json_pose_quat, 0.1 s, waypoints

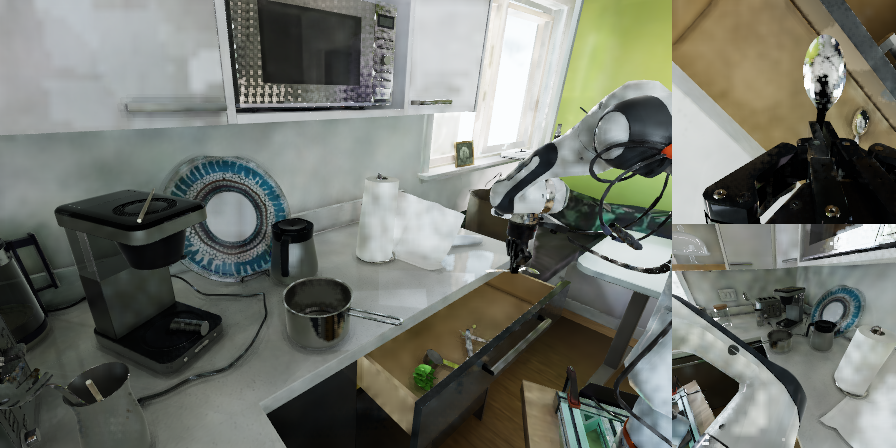R 200 -531 40, -3 -1 -100, -34 94 0, 6. Camera 327 536 547, 40 -85 -36, -91 -42 0
{"arm": {"position": [0.200, -0.531, 0.040], "rotation": [0.016, 0.171, -0.985, 0.004], "gripper": 0.006}}

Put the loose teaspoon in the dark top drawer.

{"arm": {"position": [0.190, -0.532, -0.025], "rotation": [-0.001, 0.159, -0.987, -0.001], "gripper": 0.000}}
